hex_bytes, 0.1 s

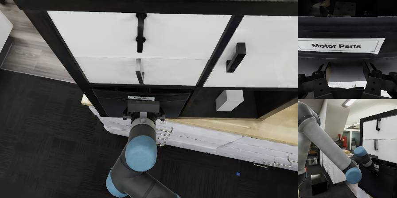R -9 777 253, 1 73 68, 100 0 -2, 51. Camera 1051, 1 94 34, 100 -1 0

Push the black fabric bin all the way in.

8107FF80E80080080066E
